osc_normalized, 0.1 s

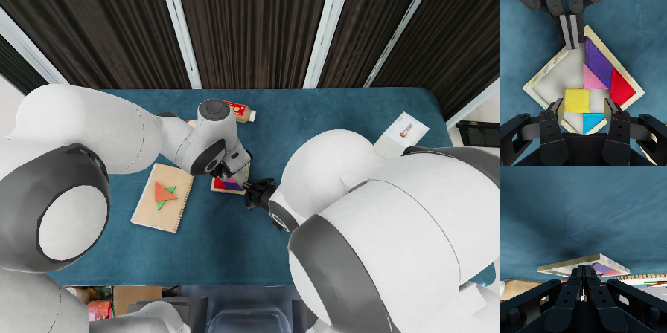R 413 10 28, 55 61 -57, -75 67 0, 1. L 469 79 42, 0 0 -100, -66 75 0, 48. Camera 111 -9 867, 41 2 -91, 2 -100 -1

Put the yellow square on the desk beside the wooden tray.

[0.000, 0.000, 0.000, 0.000, 0.000, 0.000, 1.00, 0.000, 0.000, 0.000, 0.000, 0.000, 0.000, -0.12]
